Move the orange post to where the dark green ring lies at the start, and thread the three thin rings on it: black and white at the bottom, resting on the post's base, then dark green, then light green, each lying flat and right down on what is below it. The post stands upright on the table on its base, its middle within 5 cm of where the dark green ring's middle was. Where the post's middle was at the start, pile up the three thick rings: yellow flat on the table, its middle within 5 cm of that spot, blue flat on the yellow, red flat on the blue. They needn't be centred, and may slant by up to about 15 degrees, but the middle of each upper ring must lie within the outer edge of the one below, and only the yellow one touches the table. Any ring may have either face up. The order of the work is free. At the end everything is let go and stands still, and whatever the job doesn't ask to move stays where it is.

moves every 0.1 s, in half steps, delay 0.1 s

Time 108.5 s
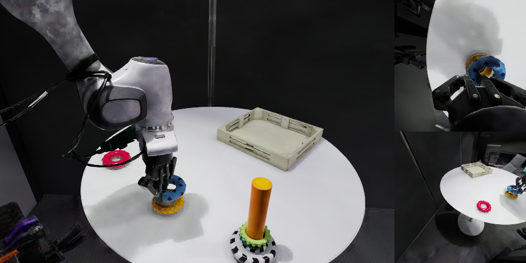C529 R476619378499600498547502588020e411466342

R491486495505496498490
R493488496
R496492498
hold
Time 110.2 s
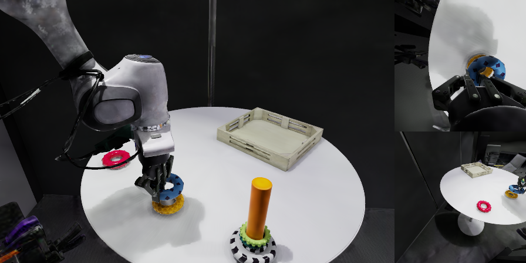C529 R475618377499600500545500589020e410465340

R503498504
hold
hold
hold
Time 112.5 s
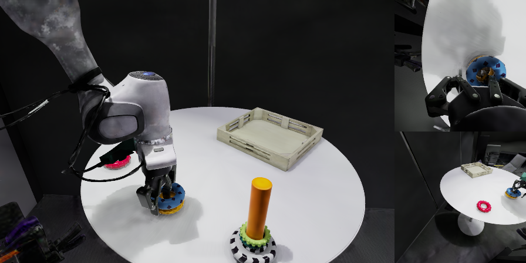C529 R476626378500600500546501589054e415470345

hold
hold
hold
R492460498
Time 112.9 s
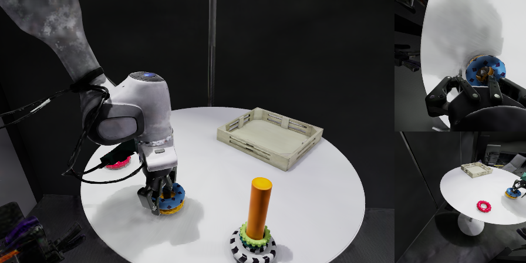C529 R476626378500600501545499589054e415470344

R489420494
R469414515
R442418534
R415434551
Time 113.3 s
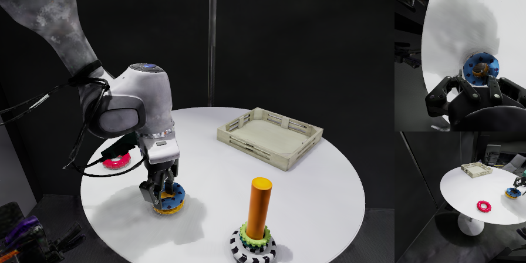C529 R477619380501600502544498590054e412467342

R423458535
R424474534495504504500
R429484534494504503500
R426486543495504502500
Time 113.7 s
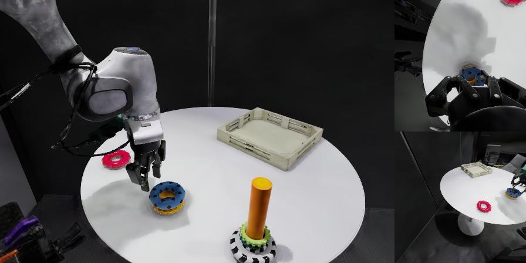C529 R467615389500600503544497590054e406464341

R436486538495504502500
R433486543
R431486546
R427484553
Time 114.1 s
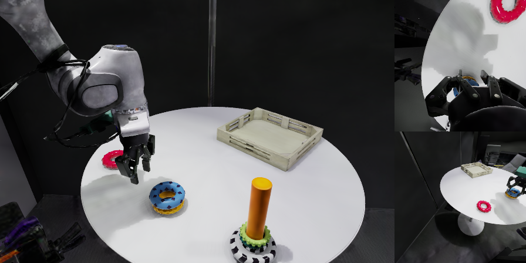C529 R458616397500600502545498590054e403464343

R438484546
R438484550
R439484553
R433486559
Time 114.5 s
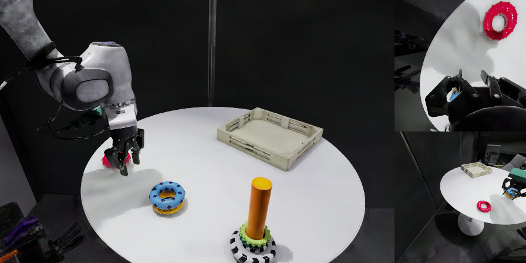C529 R449615406500600503545498589054e400464345

R444488547
R443496549495502502500
R442502550493502501500
R442506555493502501500
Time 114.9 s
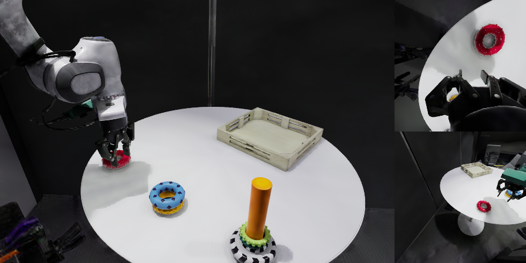C529 R441614415499600504544497590054e397465347

R448508549494502499500
R455512544494504499500
R463516534492504498500
R470516529492504498500
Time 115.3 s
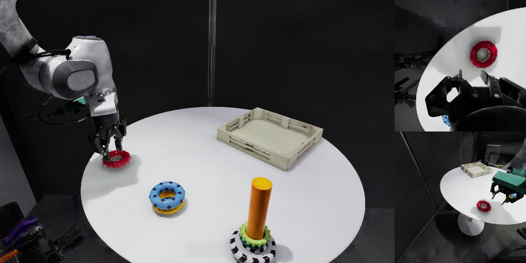C529 R433615422499600504544497590054e395466350

R473516524492504498500
R478512520494502499500
R482510515494502499500
R484508512494502499500
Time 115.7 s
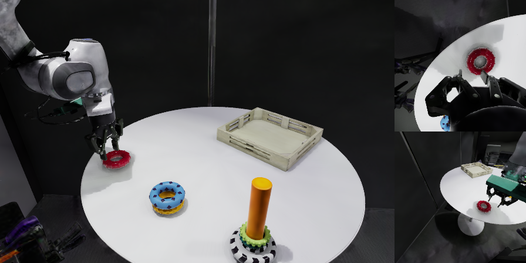C529 R429617426499600503544498590054e394468353

R485506510494504499500
R484506512494504499500
R483506511494504499500
R484504507494504499500
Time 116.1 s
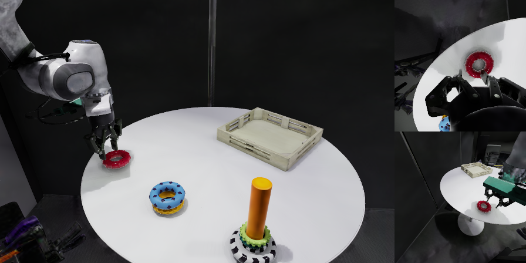C529 R428618428499600503544498590054e394469354

R489502503494502499500
R494500499494502499500
R495498497494504499500
R496498495494504499500
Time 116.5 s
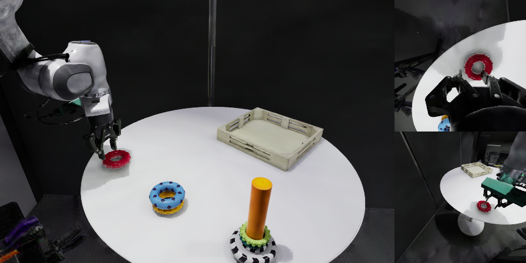C529 R427619429499600503544498590054e393470355

R496498495494504499500
R497498496494502499500
hold
R504500497
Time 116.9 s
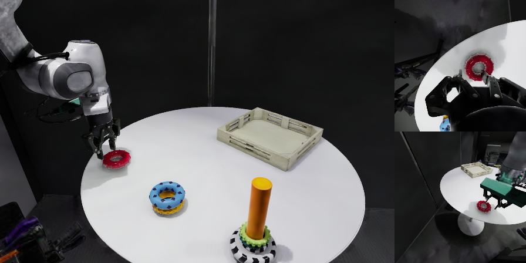C529 R426619429499600501545500589054e393470355

R504500497
hold
hold
hold
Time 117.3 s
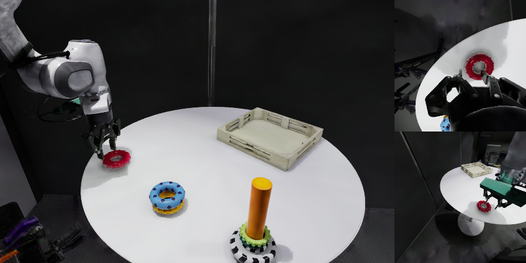C529 R427619428499600500546500589054e393470356

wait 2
R497520501
R497540501
R497560501
R497574505
R497568510
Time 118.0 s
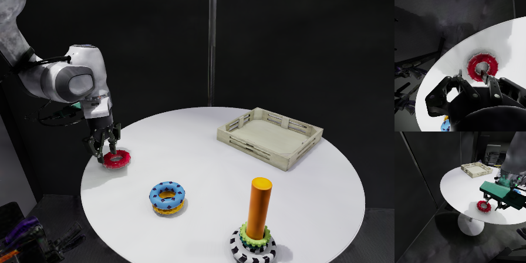C529 R426624427500600498545502589054e393472359

R498556512
R501538514506500501500
R501524514508500502500
R502518513508500502500
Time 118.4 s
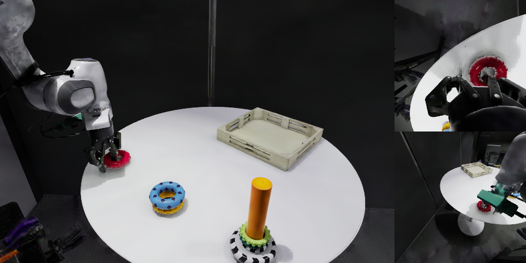C529 R426632427501600497545502589054e393477363

R501516510507502504500
R501516507507500504460
R501520507505500503460
R498522504505500503460
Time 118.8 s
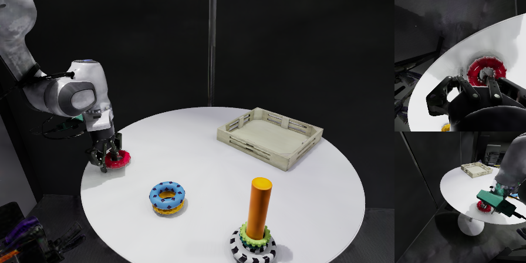C529 R427631429501600499546500589041e394477364

R496526498503500504460
R494524494503500504469e510512510
R496526495503500504477
R496490495503500504477
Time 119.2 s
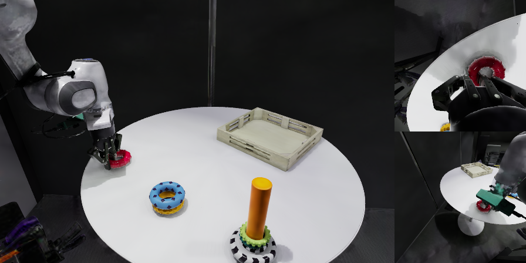C529 R427631429501600499546500589023e394476362

R496454495503500504477
R513424477
R529394459
R546400437
R553420417
R552444405
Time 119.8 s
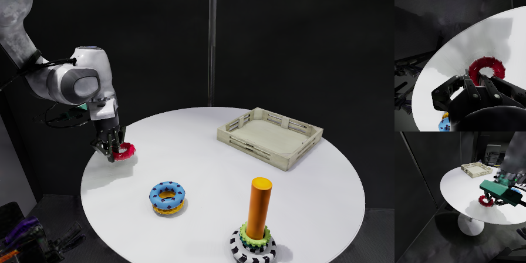C529 R434620426501600500547500588023e395471357

R553462404503496504490
R554468406503494504490
R554468411504494502490
R554466415504496502490
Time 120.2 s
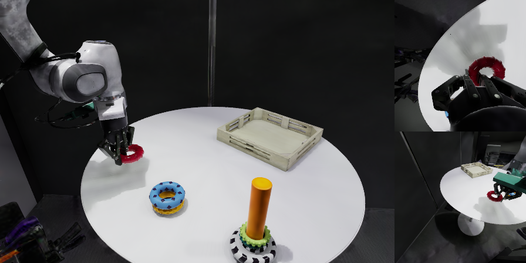C529 R444617413500600499547501588023e397467350

R555464416504496502490
R553464420504496500490
R554464418504494502490
R553464417505494503490
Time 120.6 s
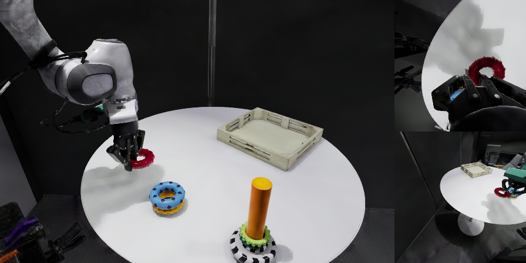C529 R454614403501600498547501588023e400464345

R552466419505496503490
R553470417505496503490
R550474418504496502490
R546476425504496502490
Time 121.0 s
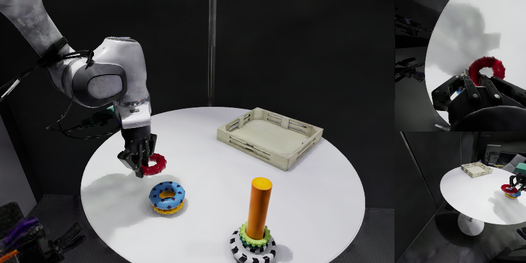C529 R464612392500600499547501588023e403463340

R530480441504496502490
R523486451505494503490
R516490459505494503490
R514494462505496503490
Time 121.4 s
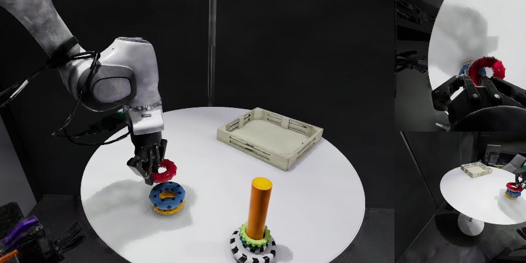C529 R471611384500600498547501588023e405462338

R511494467505498503490
R508496473506498501490
R506496476506498501490
R504498480506498501490
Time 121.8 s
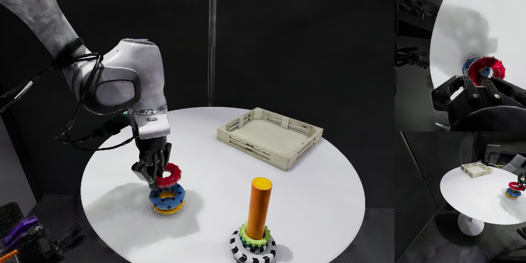C529 R474611381500600498546502589023e406462337

R506498481506498501490
R508500482
R508500482
R503500486
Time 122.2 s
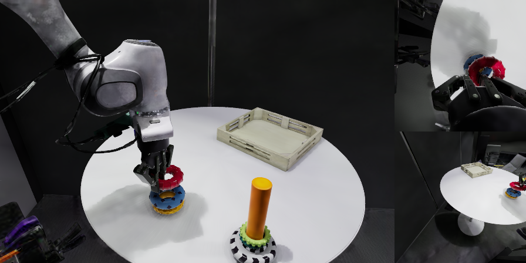C529 R475611379500600498546502589023e407462337

R501500489
R499500493
R497500494
R497500494
R497500494
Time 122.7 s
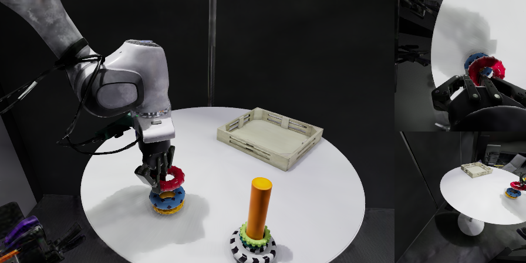C529 R475611378499600499546501589023e407462336

R498500495
hold
R499498502
R495496504
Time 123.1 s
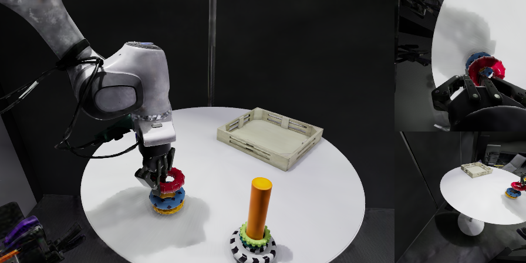C529 R476612377499600500546500589023e408462336

R495496504
R495494504
R497494501
R500494500
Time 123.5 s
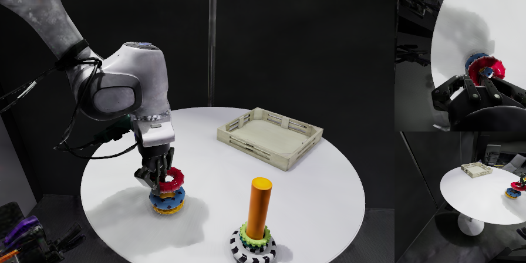C529 R475611377500600501545500589023e407462336

hold
hold
hold
hold
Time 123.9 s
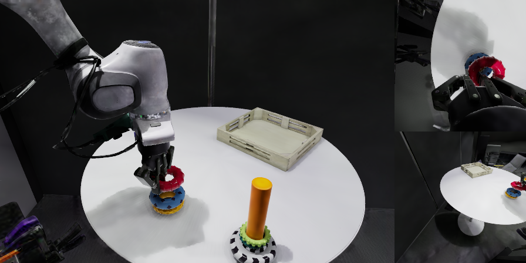C529 R475611377500600501546499589023e407462336

hold
R502518501
R504530502
R505540503
R510546503
R512546502
R512544502
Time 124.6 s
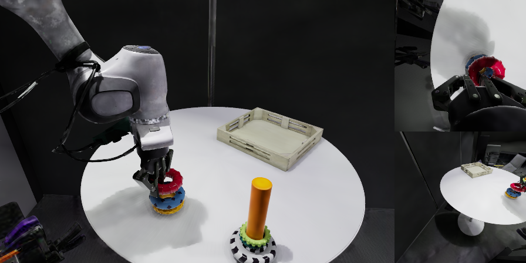C529 R474614377499600502546499589023e408463337

R514534503
R515530506
R517526507
R517526507
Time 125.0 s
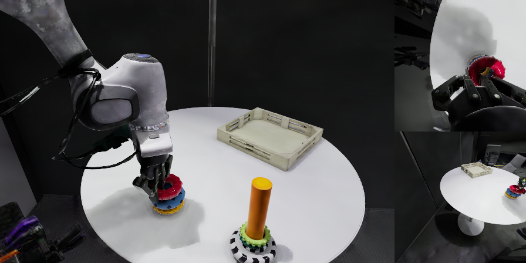C529 R474617377499600501546499589023e410464339

R518528508
R518526508498498499532
R518526508498498499532
R518522510498498499531
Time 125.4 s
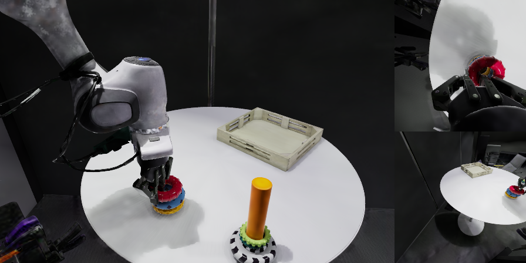C529 R474619377499600501546500589032e411465340

R516520509499498497522
R516518509499498497513
R516516509499498497505
R515516506
